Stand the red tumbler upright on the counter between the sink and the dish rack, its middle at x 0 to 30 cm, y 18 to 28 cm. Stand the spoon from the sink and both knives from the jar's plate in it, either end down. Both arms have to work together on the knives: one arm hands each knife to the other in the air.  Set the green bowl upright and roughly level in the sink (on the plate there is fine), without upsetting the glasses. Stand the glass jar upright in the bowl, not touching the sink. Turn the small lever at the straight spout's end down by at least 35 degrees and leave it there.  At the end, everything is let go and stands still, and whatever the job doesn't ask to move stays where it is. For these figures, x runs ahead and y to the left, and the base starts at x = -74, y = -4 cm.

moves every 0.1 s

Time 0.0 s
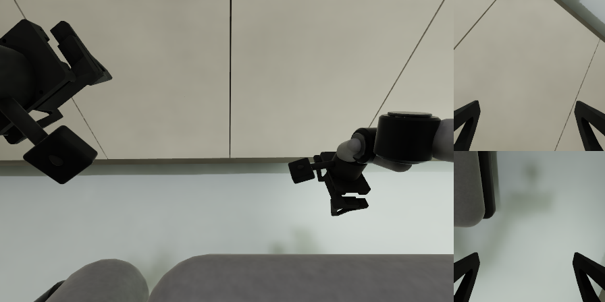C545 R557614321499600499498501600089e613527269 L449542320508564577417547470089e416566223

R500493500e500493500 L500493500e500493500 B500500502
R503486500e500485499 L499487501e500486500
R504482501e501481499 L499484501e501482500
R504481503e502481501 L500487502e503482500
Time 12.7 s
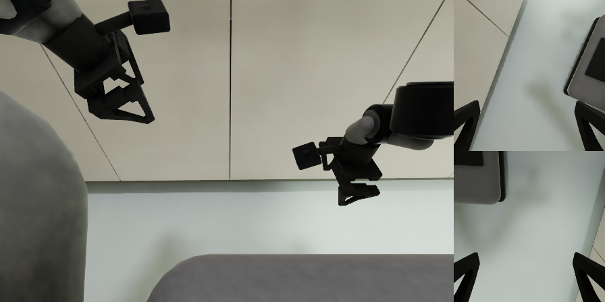C546 R561603322499600499496501600089e616517267 L469554331534589530537516409089e423496234

R500484501e503483505 L502482501e495481503
R500483500e503482505 L501481501e496480502
R500478501e503478504 L500478501e496477502
R500477502e503478505 L499481500e496478502
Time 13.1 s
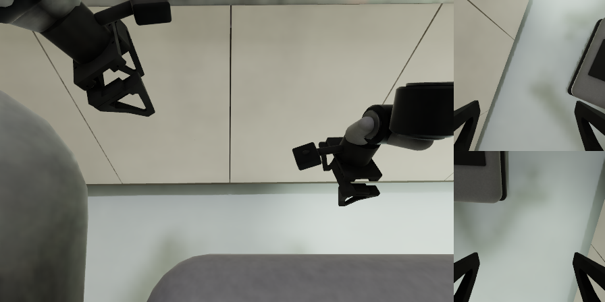C545 R557603326499600499496501600089e612517271 L465552334534589531537518409089e420495237

R500478500e503477505 L501484497e495477503
R500477500e503477505 L501474501e496475502
R500478501e503478505 L499479500e496476502
R501485500e503484505 L500491497e495483503
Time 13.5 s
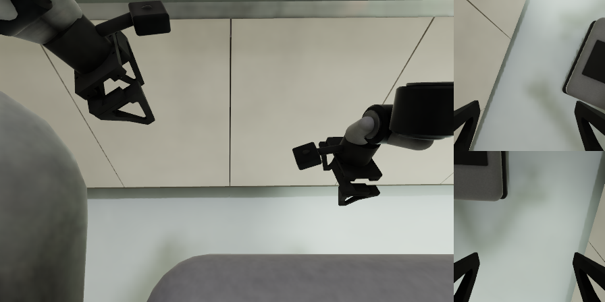C547 R559605320499600499496501600089e615519265 L467556327534589530538516409089e423498231

R500484501e503483505 L502482501e496482503
R500483501e503483505 L501480502e496481503
R500480501e503480505 L499483500e495479503
R500485500e503484506 L501491497e494483503
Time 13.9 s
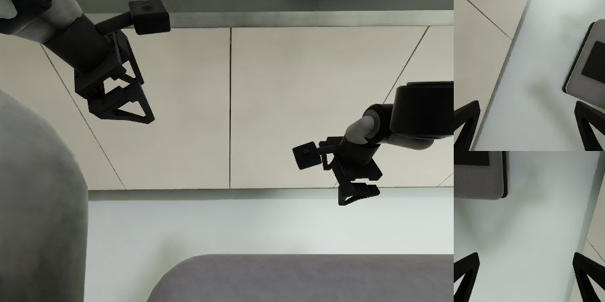C546 R560603317499600499497501600089e615517262 L468554325535589530537516408089e422496230

R500484500e503483505 L502482501e495482502
R499483500e503482505 L501481501e496481502
R499479500e502479504 L500477501e497477502
R500478502e503478505 L499480500e496477502
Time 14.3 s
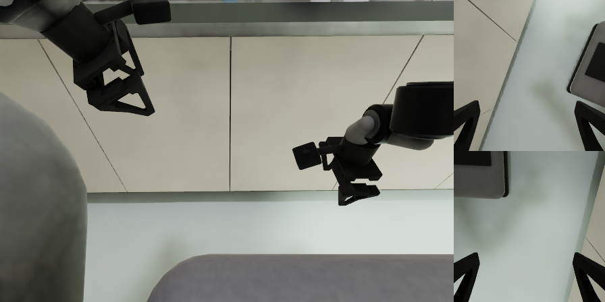C546 R559605322499600499497501600089e614519266 L468554332534589531536518408089e421497235

R500478501e503477505 L501484497e495476503
R500477500e503477504 L501474501e496475502
R500478501e503478505 L499479500e496476502
R500485500e503484506 L500492497e494483503
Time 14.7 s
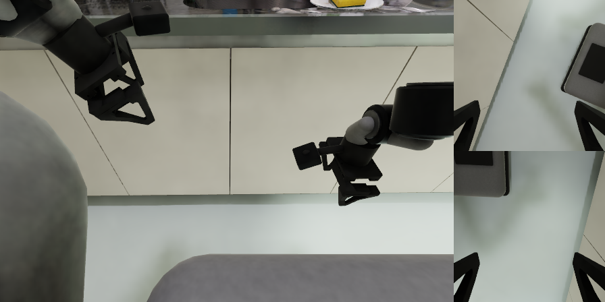C546 R560599317499600499496501600089e615513262 L468550324534589530538516409089e423492228

R500484501e503484505 L502482501e495482503
R500483501e503483504 L501480501e496481502
R499479500e502478504 L500478501e497477502
R500478501e502478504 L499480500e496477502
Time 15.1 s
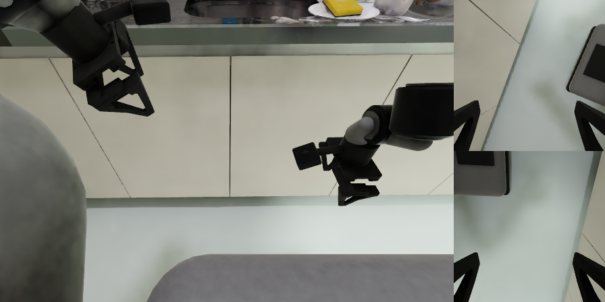C546 R557601321499600499496501600089e612515266 L465550330534589531536518409089e420493233

R500478499e503477505 L501485497e495477503
R500477499e502477504 L502475501e496476503
R500479500e503478505 L500479500e496477502
R500478500e503477505 L501484497e495476503
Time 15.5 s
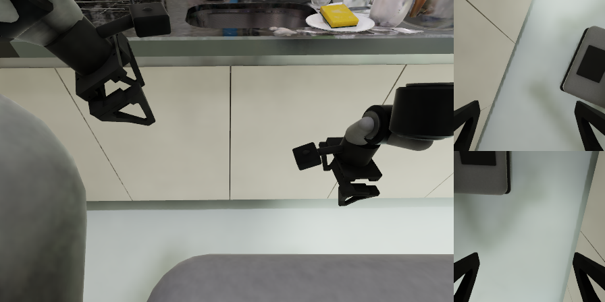C545 R559603317499600499498501600089e613517261 L468553327535589530535517408089e420496231

R500477500e503477505 L501474501e496475503
R500479501e503478505 L500480500e495476502
R500485500e503484505 L501492497497500498500e494483504
R500484501e503483505 L502483501e495482503
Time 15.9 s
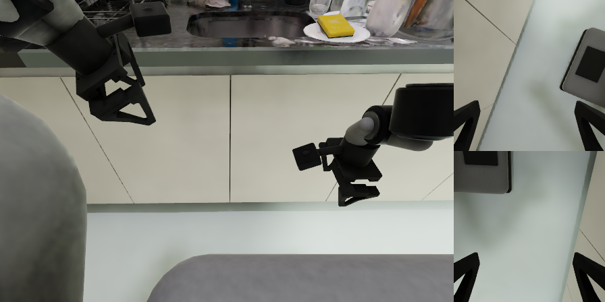C546 R558603321499600499498501600089e613516266 L467553330535589529536516408089e420495235

R500483501e503482504 L500480501e496481502
R499479500e502479504 L501477501e497477502
R500478501e503478504 L500479501e496477502
R500477500e503477505 L501485497e495477504
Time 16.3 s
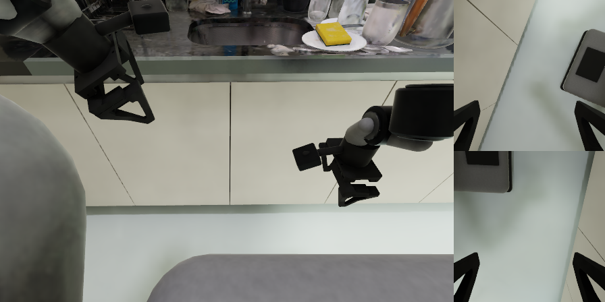C546 R559599321499600499497501600089e614513266 L468549330535589530536517408089e421492234

R500480500e503480504 L501481500e496479503
R500488502e503488505 L500489501e496487503
R500493501e503493505 L501498498e496492503
R499498500e502497504 L502496501e496496503
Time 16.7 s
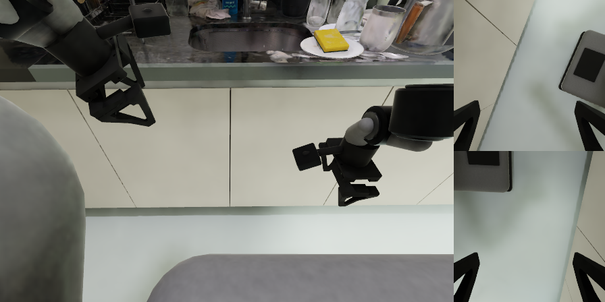C546 R556602321499600499497501600089e611516266 L464553329535589529537516408089e418495233

Re502499504 L501498501e496498503
Re502499504 L501498501e496498503
L501498501
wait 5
R500492500e500492500 L499492500e500492500
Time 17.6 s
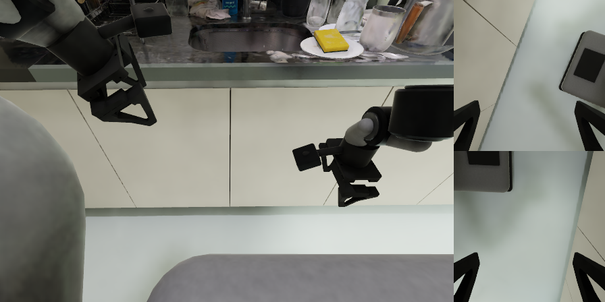C546 R556603321499600499497501600089e611516266 L465552330535589530536517408089e418495234

R500485500e500485500 L499485500e500485500
R501480501e501480500 L499485498e499480500
R500478500e501477501 L501485496e498478501
R500479500e501477502 L501482498e497477501
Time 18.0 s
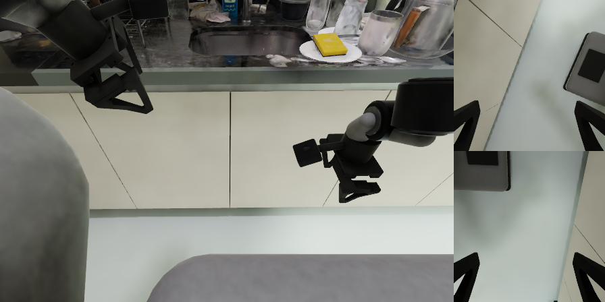C546 R556601321499600500497500600089e612515265 L465549330534588532537519409089e420494232

R500479498e502477503 L501484497e497476502
R500478498e502477502 L502475500e498475501
R501480498e502478503 L501481498e497476501
R500479498e502476503 L502485496e496476502
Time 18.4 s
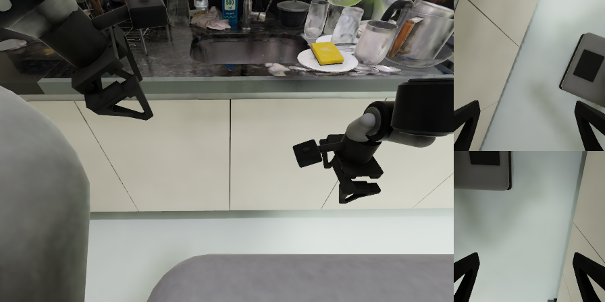C546 R560598325499600500495500600089e616513271 L467548333534589531539517409089e424492235

R500478499e501476503 L502476500e497475501
R500479499e502477503 L501481498e497476501
R501479499e502477503 L501486495e496476502
R500478499e502476503 L501477499e497475501
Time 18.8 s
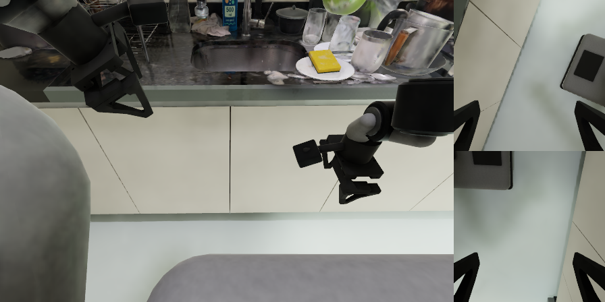C546 R559602320499600500497500600089e614516265 L467550330534589531536518409089e422495233

R500479499e502478504 L502480499e496476502
R500478499e502476504 L502483497e495475503
R500478499e502476503 L502477499e496474502
R500478499e501476502 L502475500e498475500
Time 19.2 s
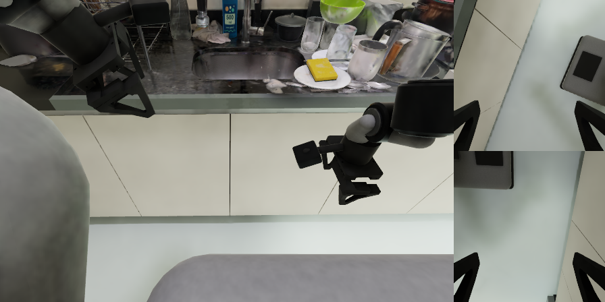C546 R557602322499600499496501600089e612517266 L466550331535588531536518409089e420495234

R500479500e502477503 L500481499e497476501
R500478498e502477503 L500486496e496476502
R500478498e502476502 L501477500e497475501
R501480499e502478503 L501480499e497476501
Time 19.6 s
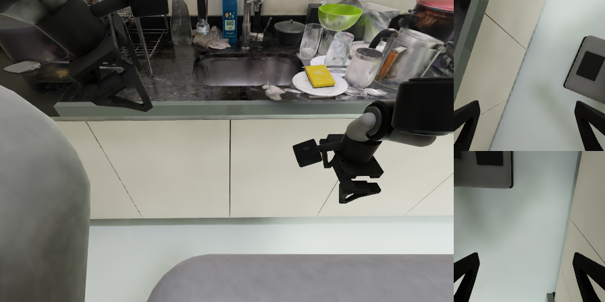C546 R558599323499600500497500600089e613514266 L466547332534588531536518409089e421492235

R501479499e502476504 L501485496e496475502
R500478498e502476503 L501479498e497475501
R500477499e501476502 L501475500e498475500
R500478500e501478503 L500480499e497477501
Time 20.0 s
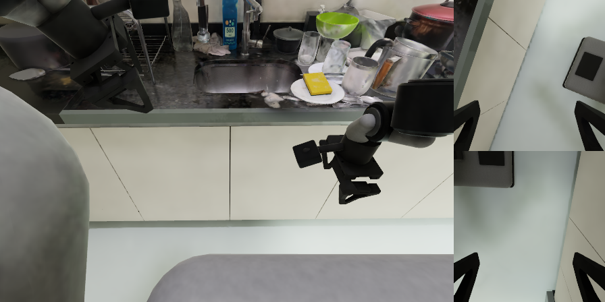C546 R557600320499600499497500600089e612515264 L465549329535589531536518408089e420493232

R500478500e502477503 L501485497e496476502
R500478499e501476502 L502476500e497475501
R500479499e502477503 L500480499e497476501
R500479499e502477503 L501485496e496476502
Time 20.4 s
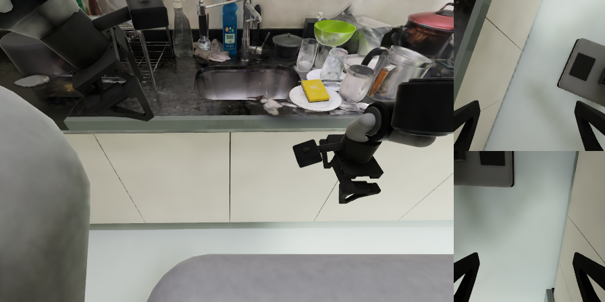C547 R557600322499600500497500600089e612514266 L466550331535589530536517408089e420493235

R500478499e502476503 L501477499e497475501
R500480499e502478503 L500481498e496476501
R501478499e502476503 L501484496e496475503
R501478499e502476502 L502476500e497474502
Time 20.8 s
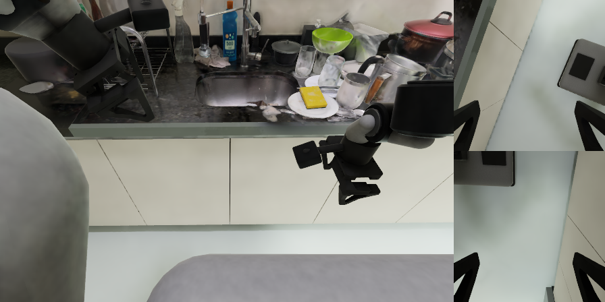C547 R556604321499600499496501600089e612519266 L465554330535589530536517408089e419498233

R500477500e501476502 L502476500e498475501
R500484500e501483503 L499486499e497482501
R500490499e502489503 L501497496e496488502
R500496498e502494503 L501500498e496494502
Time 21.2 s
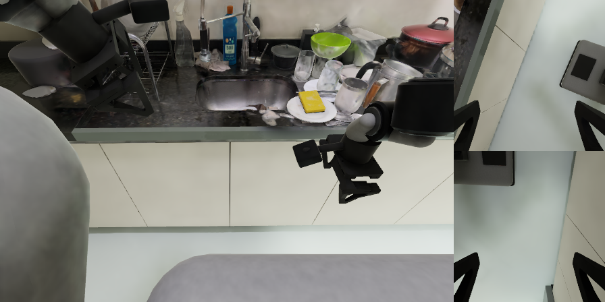C546 R557602319499600500497500600089e613516264 L466550328535588531536518409089e420495231

R500499498e502497503 L500502498e496496502
Re502497503 L500502498e496496502
Re502497503 Le496496502
L501501498e496496502
L500501499e496496502
L500501499e496496502
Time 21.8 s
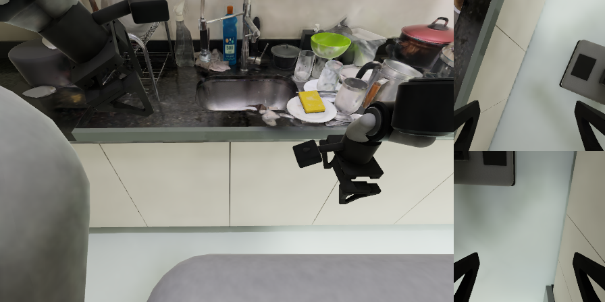C546 R557602319499600499497501600089e613516264 L466551328535589531536518409089e421495231

L500502499
Le496496502
hold
hold
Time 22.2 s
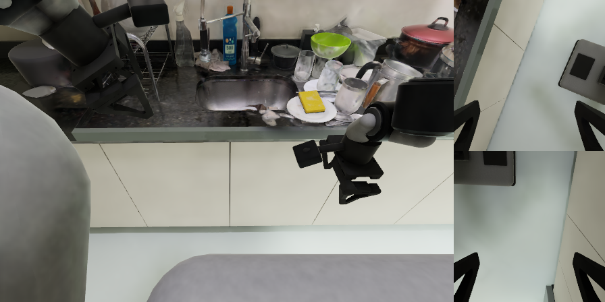C546 R557602319499600499497501600089e613516264 L466551328535589530537517408089e421495231

L501498500
L501498500
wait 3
B505499500
B509498501
B514496501
B517495501
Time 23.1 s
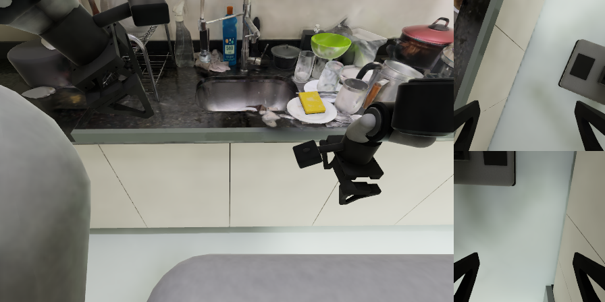C546 R558602319499600499497501600089e613516264 L466551329535589530536517408089e421495232

B519495502
B519495502
B519495502
B519495502
